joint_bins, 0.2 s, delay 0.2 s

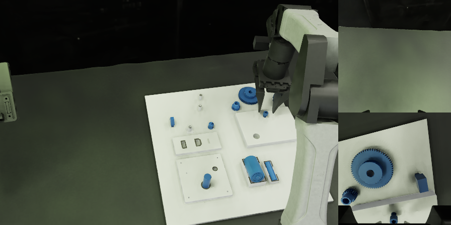R joints -16 130 109 -70 0 0, 379 -356 51, 0 1 -100, -27 -96 0, 34. L joints 1 74 70 -42 0 0, 332 253 215, 70 1 -72, 1 -100 0, 73. Camera -107 12 714, 61 -14 -78, -20 -98 2

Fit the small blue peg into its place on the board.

128 128 128 128 128 128 116 128 128 128 128 128 128 252
